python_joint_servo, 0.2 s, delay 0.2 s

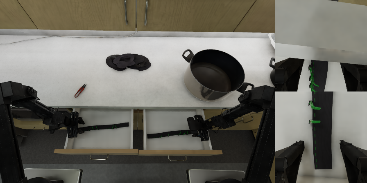R joints -20 66 18 -129 -18 12, 286 -362 -131, -3 25 -97, 100 9 -1, 50. L joints 15 65 22 -74 11 -8, 301 335 -127, 3 -18 -98, 99 16 0, 48. Camera 97 -4 766, 46 -1 -89, 1 -100 1
right.servo_j([-0.350, 1.159, 0.322, -2.254, -0.313, 0.215])
right.gripper.move(0.050)
left.servo_j([0.260, 1.131, 0.375, -1.293, 0.194, -0.139])
left.gripper.move(0.048)

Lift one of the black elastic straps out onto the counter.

right.servo_j([-0.350, 1.205, 0.287, -2.234, -0.307, 0.190])
left.servo_j([0.260, 1.180, 0.342, -1.324, 0.190, -0.107])
left.gripper.move(0.047)
